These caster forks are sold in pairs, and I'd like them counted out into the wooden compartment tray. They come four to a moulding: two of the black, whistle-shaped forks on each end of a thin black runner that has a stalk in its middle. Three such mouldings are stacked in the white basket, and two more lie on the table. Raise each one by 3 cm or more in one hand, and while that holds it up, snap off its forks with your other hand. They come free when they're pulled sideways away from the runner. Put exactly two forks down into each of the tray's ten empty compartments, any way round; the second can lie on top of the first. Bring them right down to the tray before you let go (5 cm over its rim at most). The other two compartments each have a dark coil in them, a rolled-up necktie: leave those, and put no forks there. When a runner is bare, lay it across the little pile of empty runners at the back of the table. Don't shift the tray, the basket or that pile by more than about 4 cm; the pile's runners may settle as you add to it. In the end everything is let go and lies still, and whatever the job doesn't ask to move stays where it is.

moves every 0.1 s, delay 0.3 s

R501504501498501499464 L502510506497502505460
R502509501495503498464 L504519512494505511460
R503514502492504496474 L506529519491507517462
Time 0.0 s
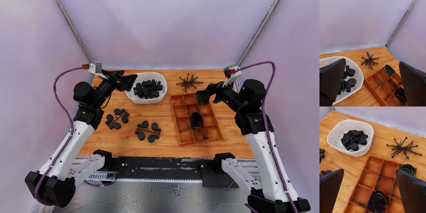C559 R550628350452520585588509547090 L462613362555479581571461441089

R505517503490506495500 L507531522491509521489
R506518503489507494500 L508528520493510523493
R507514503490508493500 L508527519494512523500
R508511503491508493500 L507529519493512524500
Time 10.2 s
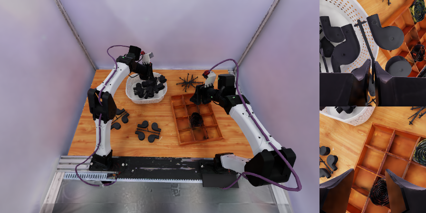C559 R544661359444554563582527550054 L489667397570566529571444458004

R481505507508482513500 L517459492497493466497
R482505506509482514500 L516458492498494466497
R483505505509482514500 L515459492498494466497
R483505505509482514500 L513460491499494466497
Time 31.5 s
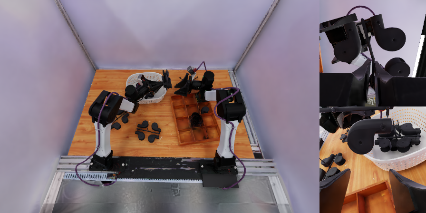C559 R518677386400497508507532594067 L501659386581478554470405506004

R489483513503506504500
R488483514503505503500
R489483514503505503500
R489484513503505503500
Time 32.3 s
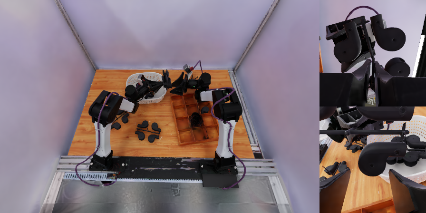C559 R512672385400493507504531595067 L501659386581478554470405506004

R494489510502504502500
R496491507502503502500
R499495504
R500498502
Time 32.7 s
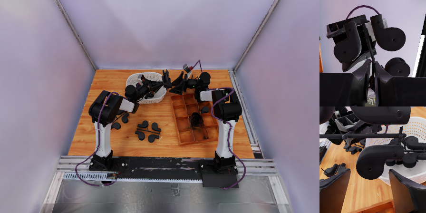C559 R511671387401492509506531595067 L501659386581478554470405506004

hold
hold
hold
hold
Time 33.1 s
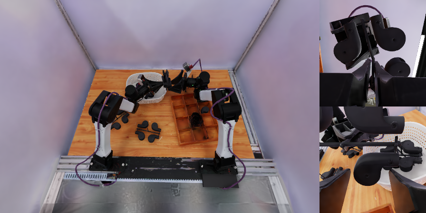C559 R511669388401491512508530595067 L501659386581478554470405506004

R500499497501499500485
R500499496501500500485
R500500496501500500460
R500500496500500499460
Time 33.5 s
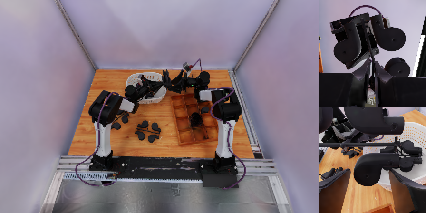C559 R511669388401491512508530595065 L501659386581478554470405506004

R500501496500500499460
R501501496500500499460
R501501496500500499460
R501501496500500499460
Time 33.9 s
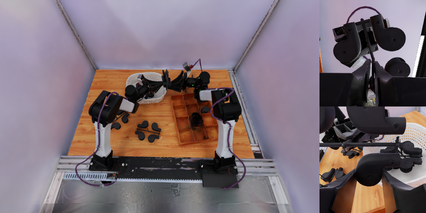C559 R510669388401491511508530595040 L501659386581478554470405506004

R501500496
R500499497
R505513497
R510527497
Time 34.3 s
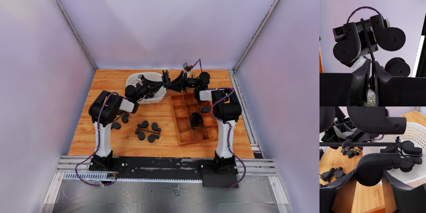C559 R511669388401491512509529595040 L501660386581478554470405507004

R511528497
R513539496 L500499502
R516552496497497500490 L499498503
R524554494497500495490 L499498503
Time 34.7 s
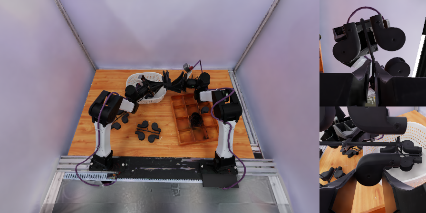C559 R511670387401491512509528596040 L502660385582478553470405507004

R532551491496504490490 L498495503502498498497
R539535489496509484490 L497492501504498497497
R540506491504511481490 L498497501
R537481492512511479490 L500503502
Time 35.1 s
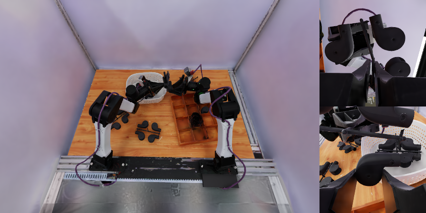C559 R514679386401491512509525596040 L502661385582480553471405509004

R537479492513512477490 L501506502
R539496489508513476490 L501506502
R541510487502513475490 L501506502
R542514485500511474490 L501506502
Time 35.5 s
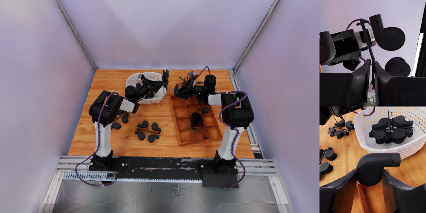C559 R524678382403507523524519595040 L501658385581475553468405504004

R543510484500508473490 L501506502
R543506484501502473490 L501506502
R543502487502497473490 L501505502
R541501489502491474490 L501504501
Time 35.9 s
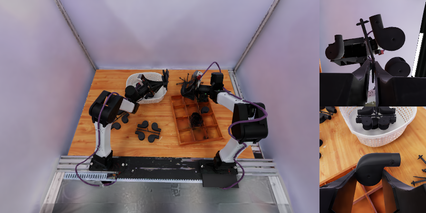C559 R535677378411528536539505592040 L501658385581475553468405504004

R538504486500488475490 L500503501
R534508484497484477490 L500502500
R531514484495483478490
R529520484492481479490
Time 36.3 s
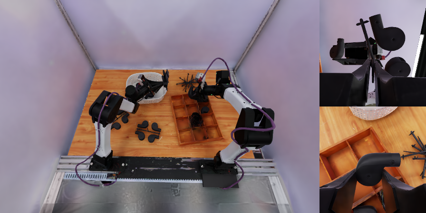C559 R547676375421550536537492593040 L502659385581477554469405506004

R528522484490481480490
R528520485490481481490
R528518486491481482490
R529519486491481482490
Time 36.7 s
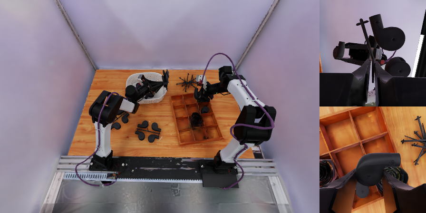C559 R556677371431568523518485597040 L502659385581477554469405506004

R529520486491481482490
R529523488490482482490
R528526488490482483490
R521521492492487488490
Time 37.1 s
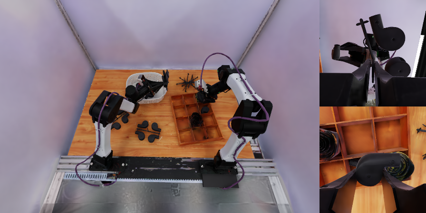C559 R563681368443582507496489599040 L502659385581477554469405507004

R515522495494491492490
R509521498496495495490
R506523499496497497490
R504526499495498498490
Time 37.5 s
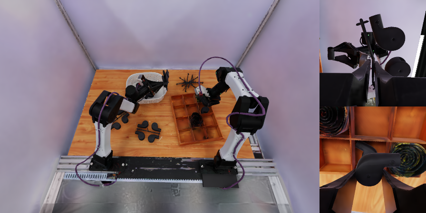C559 R570687364458590493478497598040 L502659385581477554469405507004

R503525501496499499490
R502524503496500500490
R502524502496500500490
R501523503496500500490
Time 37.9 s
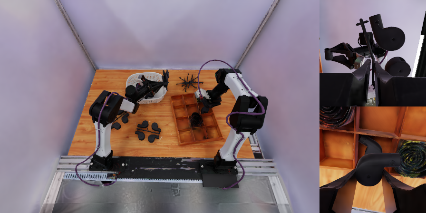C559 R572690363463592490473499596040 L502659386581477554469405507004

R501523502496500500490
R500520502497501501490
R500517501497501501490
R499514502497502502490
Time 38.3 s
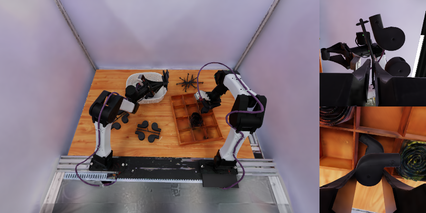C559 R573693363465593489471501596040 L502659386581477554469405507004

R499512502497502502490
R498512502497502502490
R498512502497502502490
R498511502497502502490
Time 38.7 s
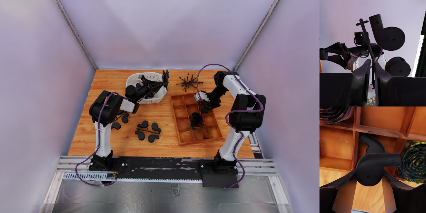C559 R574695363466593488470501596040 L502659386581477554469405507004

R498507501498502502490
R497502501
R497498501
R497497500
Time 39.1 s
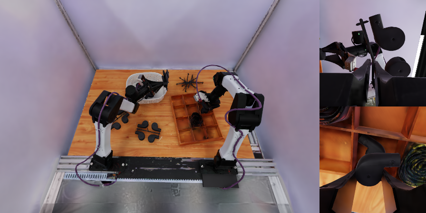C559 R574698363466593486470503595040 L502659386581477554469405507004

R498497500
R499498500
R500498500
R500498500
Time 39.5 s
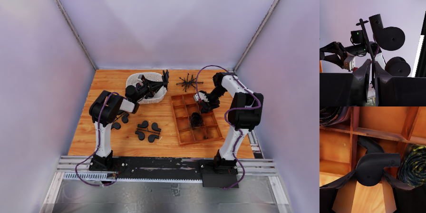C559 R573698363465593486471503596040 L502659386581477554469405507004

R500498500
R500498500
R500498500
R500498500
R500498500
hold
R501498501
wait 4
R500505500
R500511500
R500511500500500500514
R500511499500500500510
R500510498499500500510
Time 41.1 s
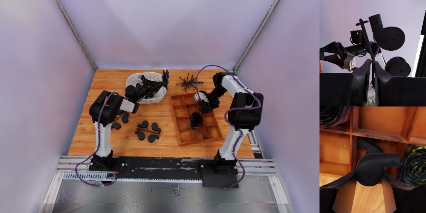C559 R573698363464592486472503596040 L502659385581477554469405506004

R500509498
R500509497
R500509497
R499490497
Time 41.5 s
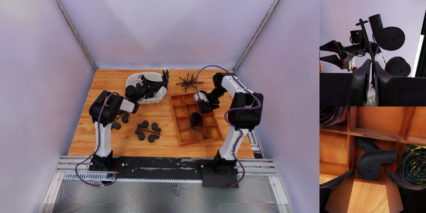C559 R573699364464593487472502596050 L502659385581477554469405506004

R498470499499501501500
R490453502501507507500
R483441505503513512500
R475443503503517517500
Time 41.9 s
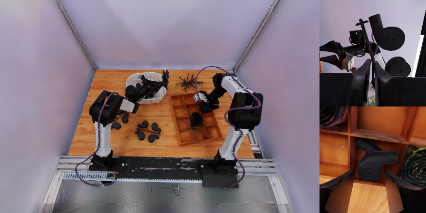C559 R573699363464592487472503596050 L502659385581477554469405506004

R471445502504520520500
R469449504505522521500
R469454506505523522500
R469457510506523523500
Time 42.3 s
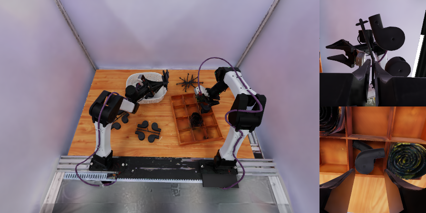C559 R569687366455589493481498598050 L502659385581477554469405506004

R468461512507523523500
R467463513507522524500
R466461516508522524500
R465457520508520526500
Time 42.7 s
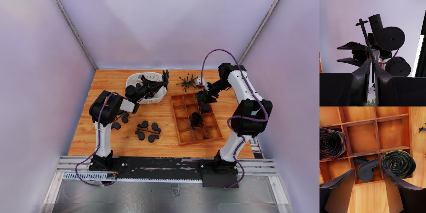C559 R561676367440580507503493600050 L502659385581477554469405506004

R461454522508519527500
R457450523506515529500
R456448523504513530500
R455443523502508531500
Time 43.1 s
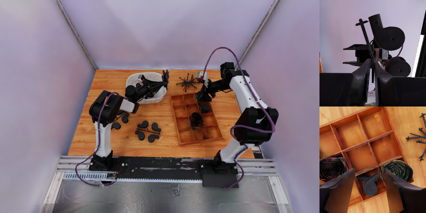C559 R554669369429566524527494596050 L502659385581477554469405506004

R454442522501504532500
R455441519499498532500
R455442517499494531500
R456446516497490530500
